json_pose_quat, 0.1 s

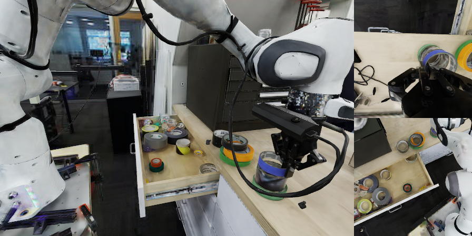R 610 -350 94, 1 3 -100, 19 98 3, 6. Camera 181 -546 380, 43 83 -36, 89 -45 2
{"arm": {"position": [0.610, -0.350, 0.094], "rotation": [0.006, 0.097, 0.995, 0.014], "gripper": 0.006}}

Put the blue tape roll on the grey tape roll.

{"arm": {"position": [0.607, -0.351, 0.092], "rotation": [-0.001, 0.106, 0.994, 0.001], "gripper": 0.000}}
